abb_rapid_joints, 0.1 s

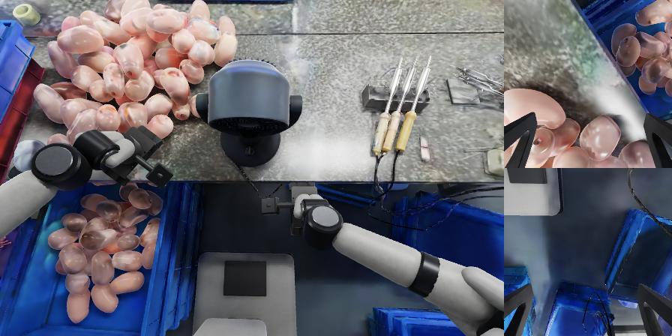R joints -53 72 -74 -141 -7 58 -57, 312 -179 9, 2 0 -100, 100 1 2, 89. L joints -72 73 -67 -121 -19 5 -78, 417 240 131, 14 16 -98, -82 58 -2, 89. Camera 201 -62 705, 33 3 -94, 2 -100 -2
T_ROB_R: MoveAbsJ [-53.2,72.1,-73.9,-140.6,-7.4,57.8,-56.9], vmax, fine, tool0;
T_ROB_R: g_MoveTo 89.2;
T_ROB_L: MoveAbsJ [-71.6,73.0,-66.5,-120.6,-18.9,5.4,-78.5], vmax, fine, tool0;
T_ROB_L: g_MoveTo 89.0;

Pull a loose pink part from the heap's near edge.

T_ROB_L: MoveAbsJ [-71.3,69.8,-63.0,-113.7,-21.9,-4.1,-79.0], vmax, fine, tool0;
